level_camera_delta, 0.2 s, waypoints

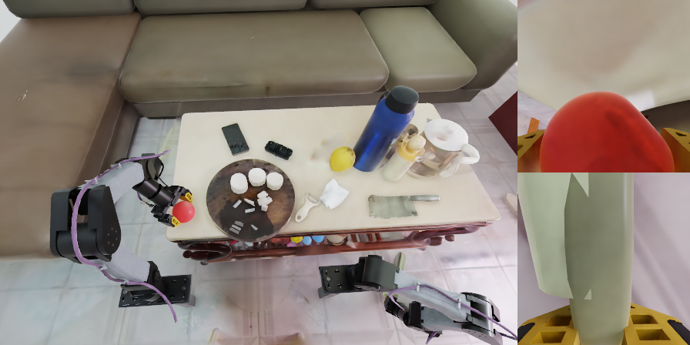R 580 1219 82, 15 92 36, 88 4 -47, 16. L -260 780 326, 46 88 -14, 34 -3 94, 70. Camera 1290, 0 85 53, 100 0 0

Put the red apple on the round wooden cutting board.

R499500500499500500484 L508515511496484492494
